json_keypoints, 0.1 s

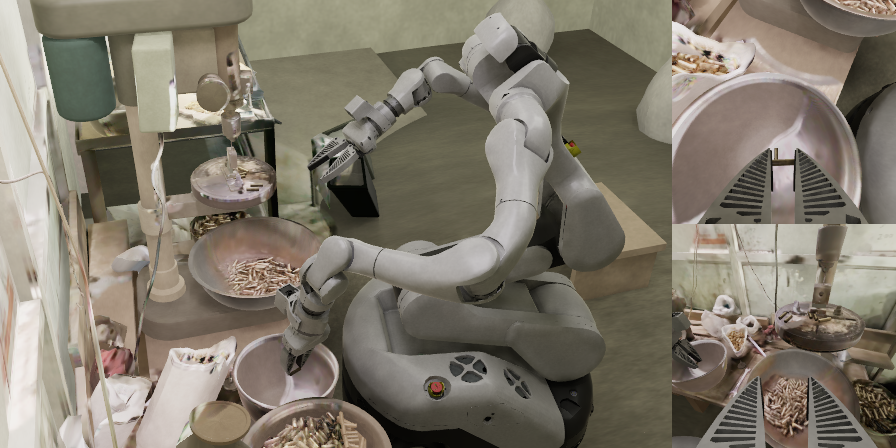R 387 -206 380, 79 37 -50, 42 -91 0, 59. L 489 236 133, 19 -25 -95, -82 -58 -1, 29. Camera 532 1568 1433, -9 -82 -56, -99 11 0
{"right": {"points": [292.6, -249.5, 440.3, 370.1, -169.9, 380.3, 403.6, -241.3, 380.6]}, "left": {"points": [466.2, 266.6, 246.8, 468.8, 222.0, 132.9, 508.5, 250.2, 133.1]}}

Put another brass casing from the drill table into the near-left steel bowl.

{"right": {"points": [292.4, -249.4, 440.1, 369.8, -169.5, 380.2, 403.6, -241.5, 380.4]}, "left": {"points": [471.6, 261.3, 192.0, 474.3, 218.5, 77.7, 511.4, 244.4, 77.8]}}
